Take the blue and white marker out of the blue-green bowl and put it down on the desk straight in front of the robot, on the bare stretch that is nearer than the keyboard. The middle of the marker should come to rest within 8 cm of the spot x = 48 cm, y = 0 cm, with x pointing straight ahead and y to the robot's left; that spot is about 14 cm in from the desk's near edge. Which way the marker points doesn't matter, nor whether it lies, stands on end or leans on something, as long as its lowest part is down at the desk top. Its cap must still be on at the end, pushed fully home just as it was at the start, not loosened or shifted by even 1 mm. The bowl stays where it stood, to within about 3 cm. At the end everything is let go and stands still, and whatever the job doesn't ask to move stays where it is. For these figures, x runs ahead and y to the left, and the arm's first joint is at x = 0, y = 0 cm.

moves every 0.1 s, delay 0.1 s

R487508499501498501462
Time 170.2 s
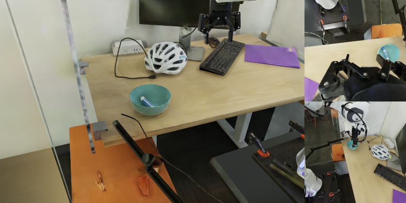C536 R561598466505598479402500480088e630501389

R474516498502495501462
R471517498503495501465
R465522498503494501475
R463524500504494501485
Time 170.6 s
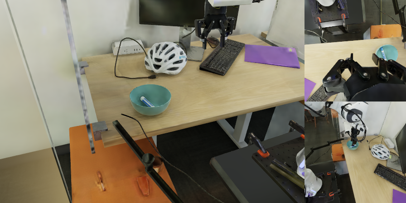C536 R554602464504598481403499475056e628502391

R459525502505494502495
R469519504504495501500
R468519504504495501500
R465519505505495501500
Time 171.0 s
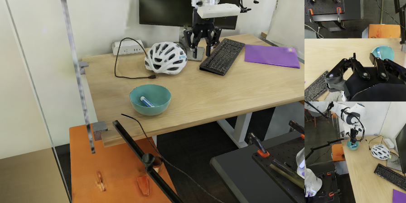C536 R544609463504599484405498469050e624503395

R459522505506494501500
R466517504504496500500
R464520504504496501500
R462521505504495501500
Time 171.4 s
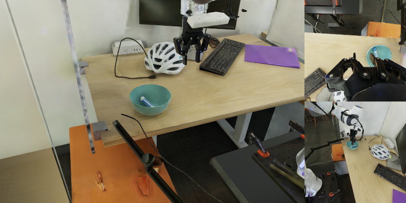C536 R535615462503599487407498463050e620504400

R458524505505494501500
R466519504504496501500
R464521504504496501500
R462522505505496502500
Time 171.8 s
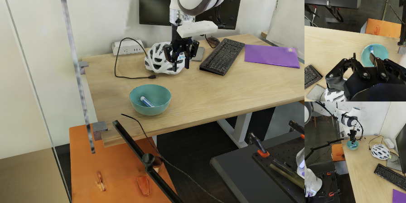C536 R526621462503600491410499457050e614507405

R458525505505495502500
R465520504504496501500
R464522503504496501500
R463523504504495502500
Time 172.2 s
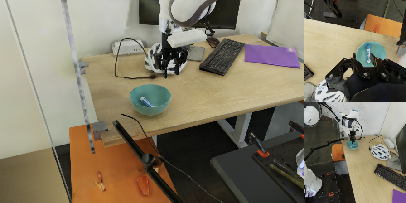C536 R516628461502600494413499451050e609510410

R462524504504495502500
R466522504504496502500
R470520504504497502500
R475517505503497501500
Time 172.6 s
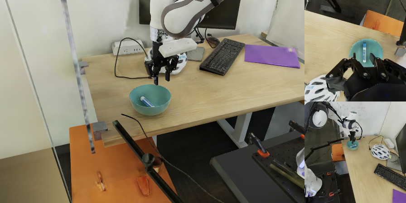C536 R508635461501600497416499446050e603514414

R478514506503498501500
R481512506503499501500
R483510506503499501500
R485508506503499501500
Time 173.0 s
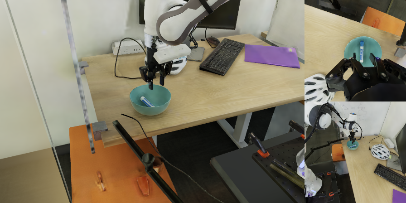C536 R504639460500600498417499444050e600517417

R487507506503500501500
R487507506503500501500
R488507506503500501500
R489506506503500501500
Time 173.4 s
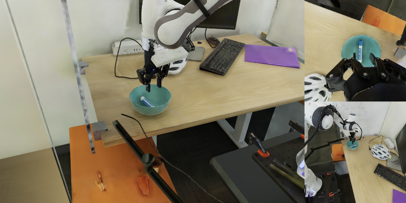C536 R501641460500600499418499442050e598519418

R492504507
R493501507
R495500507
R495499507
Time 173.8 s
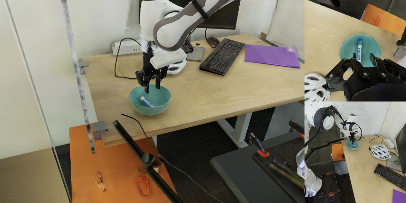C536 R500642460500600499419499442050e597520419

R495499506
R496500505
R497501503
R498501502
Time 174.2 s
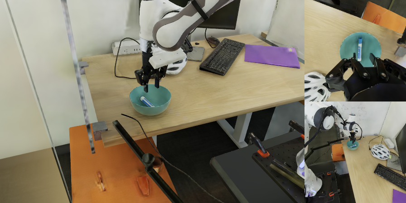C536 R499642462499600501418500442050e597520419

hold
hold
hold
hold
